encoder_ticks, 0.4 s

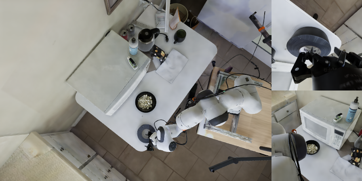R joints 33 56 13 -94 -82 157 100, 502 512 31, 47 11 -88, -23 97 0, 88. Camera 644 405 1620, 5 -17 -99, -95 -32 1
2429,2680,2194,976,1113,3836,3188,88

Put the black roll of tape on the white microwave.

2432,2689,2192,986,1109,3837,3193,88
